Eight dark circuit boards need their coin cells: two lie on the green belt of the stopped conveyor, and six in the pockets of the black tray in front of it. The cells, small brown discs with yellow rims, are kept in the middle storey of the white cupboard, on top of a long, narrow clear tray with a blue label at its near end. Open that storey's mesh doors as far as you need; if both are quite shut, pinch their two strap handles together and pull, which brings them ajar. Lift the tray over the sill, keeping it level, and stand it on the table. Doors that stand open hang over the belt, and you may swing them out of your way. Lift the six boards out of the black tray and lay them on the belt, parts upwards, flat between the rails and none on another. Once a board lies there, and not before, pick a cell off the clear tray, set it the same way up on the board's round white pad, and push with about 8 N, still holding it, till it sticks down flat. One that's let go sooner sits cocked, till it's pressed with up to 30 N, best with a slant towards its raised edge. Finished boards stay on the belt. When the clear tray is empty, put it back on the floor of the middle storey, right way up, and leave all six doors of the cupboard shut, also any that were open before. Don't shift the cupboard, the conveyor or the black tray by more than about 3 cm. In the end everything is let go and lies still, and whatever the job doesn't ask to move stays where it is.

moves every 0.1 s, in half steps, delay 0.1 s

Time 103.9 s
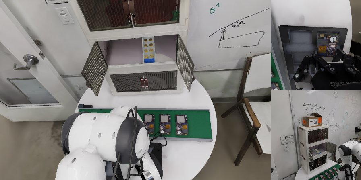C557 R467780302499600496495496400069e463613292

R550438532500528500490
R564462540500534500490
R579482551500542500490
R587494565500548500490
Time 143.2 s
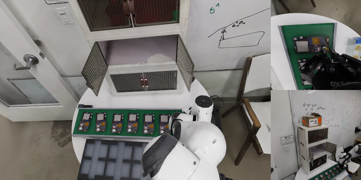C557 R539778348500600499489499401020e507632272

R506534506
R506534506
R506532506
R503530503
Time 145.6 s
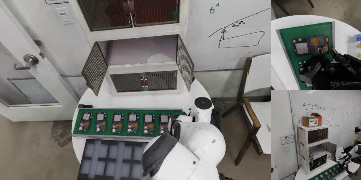C557 R538778347500600500476500403031e506631272

R414452405499590501500
R406454398499596501500
R404454398499598501500
R404454398499600501500
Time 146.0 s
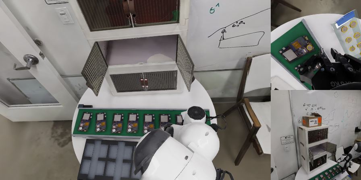C557 R528778336500600500437500422031e502623273

R404452398499600499500
R404452398499602499500
R404454398499602499500
R409466404500596500500
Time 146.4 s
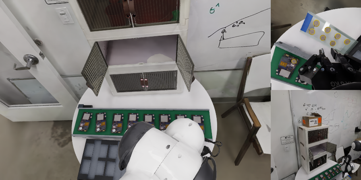C557 R515779323500600500407500463031e495616277

R415480409500590500500
R441490434500562500500
R463496458500536500500
R481490482500518500500
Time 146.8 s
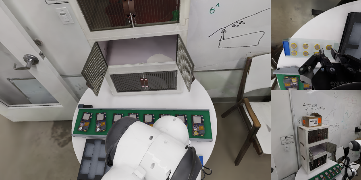C557 R504781312500600500400500502031e489613281

R493486493500510500500
R494484497501506501500
R493482499
R492482500
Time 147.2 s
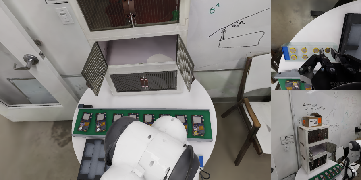C557 R504781310500600499400500506031e489614281

R492482500
R490482499
R490482499
R490484499
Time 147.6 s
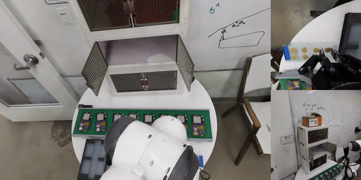C557 R504781310501600500400501507031e489614281

R494486500
R499490499
R500494497
hold
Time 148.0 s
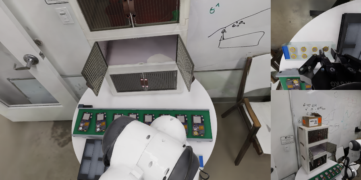C557 R503779311500600500400500508031e488612280

hold
hold
hold
hold
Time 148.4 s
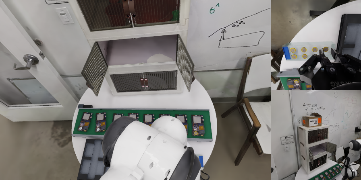C557 R503779310500600500400500508031e489611280

hold
hold
R501504501
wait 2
R501510501
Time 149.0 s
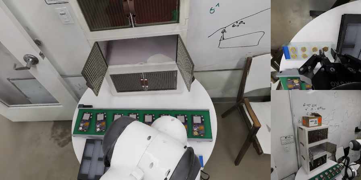C557 R503779310500600500400500508031e489612280

R501516501
R501520501
R503526503
R503530503
R504532504
R506528506
R506522506
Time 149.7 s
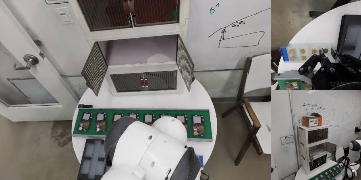C557 R502781309499600499400499508031e489613281

R507516507
R507514507
R507512507
R506512506
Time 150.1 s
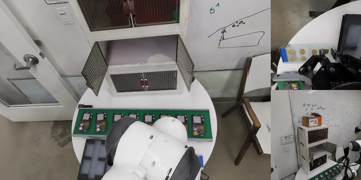C557 R502782310499600499400499507031e489614281

R504512504
R503508503
R503508503
R503508503
R503508503
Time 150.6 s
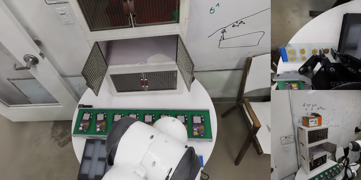C557 R503782310499600500400499507031e490615281

R503508500
R503508500
R503508500
R503508500
R503508500
R503508500
R503508500499502499470
R503508500499502499470
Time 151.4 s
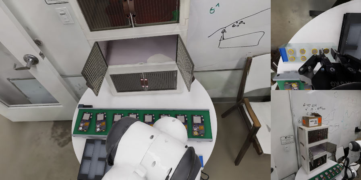C557 R503782310499600500400499508029e490615281

R500510500499500499473
R492510500500500500481
R492510500500500500481
R492510500500500500481
R494470506500494500490
R497432511500486500490
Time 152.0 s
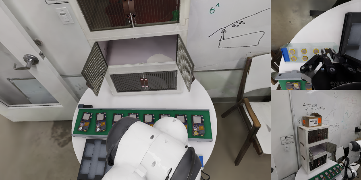C557 R504782310500600500400500508020e490615281

R506424537500458500490
R514420561497432500490
R520430575496412501490
R525444580496404501490
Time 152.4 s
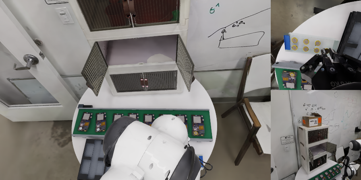C557 R505777317501600501401501487020e489612280

R532460579496400501490
R535470576497400500490
R538476576497398500490
R537484580497398500490
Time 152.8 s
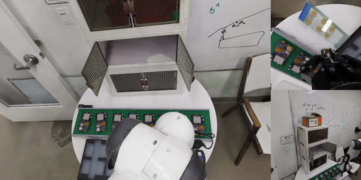C557 R510772330500600501419501441020e492611278

R537490583496398499490
R538492584496398499490
R537504583497402497490
R537516580499406499490
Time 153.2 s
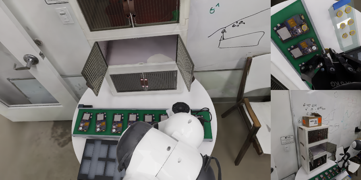C557 R514771342499600501459500409020e496616276

R528528555499434499490
R520534531497462497490
R513526513497482497490
R509510506497490497490
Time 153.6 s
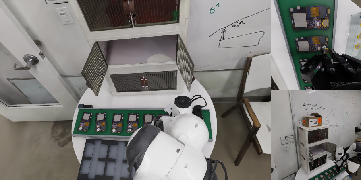C557 R517776350499600501489501401020e499624277

R507494504497492497490
R507484501497494497490
R506482500496494496490
R504482499496496496490
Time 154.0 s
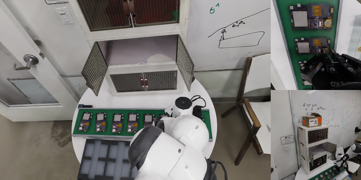C557 R518778351498600501491501400020e500627277

R504484499
R503486497
R503488494
R501490493
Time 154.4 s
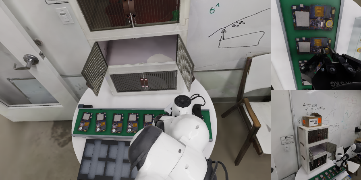C557 R518777351500600500494500400020e500627277

R498492493
R496494493
R494496494
R494498494
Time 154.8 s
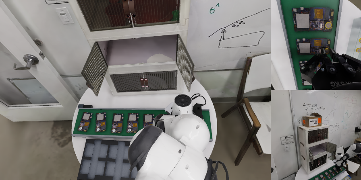C557 R519776351500600500493500400020e500626277

R496498496
hold
hold
hold
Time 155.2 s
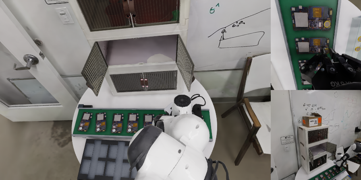C557 R518776350500600499493499400020e500625277

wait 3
R497512503501502501490
R496522504501504501490
R496530504
R497536506
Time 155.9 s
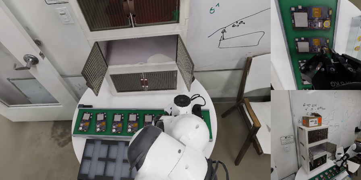C557 R518776350500600499492499400020e500625277

R499538507
R502536510
R504532513
R504530513
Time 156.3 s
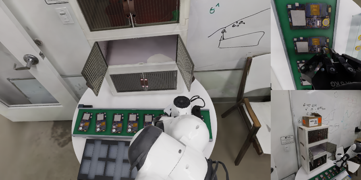C557 R517778349499600499491499400020e500626277

R504534513
R503536511
R503536511
R503536511
R502534510
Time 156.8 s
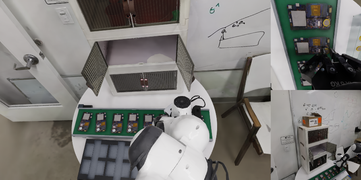C557 R517778350499600499491499400020e500627277

R500534508
R503530511
R504528513
R503526511
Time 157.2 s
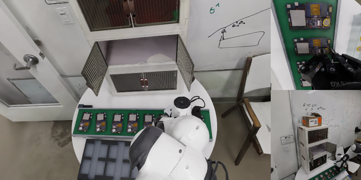C557 R517780350499600499491499400020e500628277

R502520510
R502520510
R502520510
R502520510
R502520510
R502520510
R502520510
R502520510
R502520510
R502520510
R501510504501502499514
R500500500501502499511
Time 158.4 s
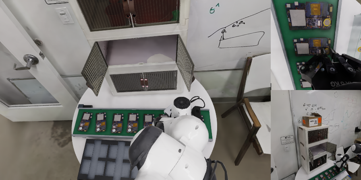C557 R517780350499600499491499400020e500628278

R500500500501502499511
hold
R500470494503514500500
R497440483503528500500
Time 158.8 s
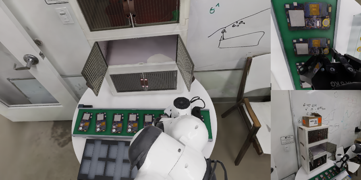C557 R517780349500600499490499401030e500628278

R495438462503554500500
R492440436500574500500
R490452418499586501500
R486462411499592501500
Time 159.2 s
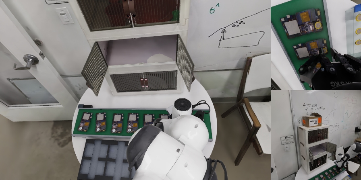C557 R518777347500600501464501407030e499624277

R482470410499594501500
R480472411499596501500
R480470411496596501500
R482470413496596501500
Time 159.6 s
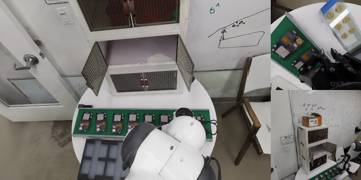C557 R517777336500600501426501433030e497618277

R483468414497598500500
R482470415499598501500
R482482418499592501500
R482496421499588501500
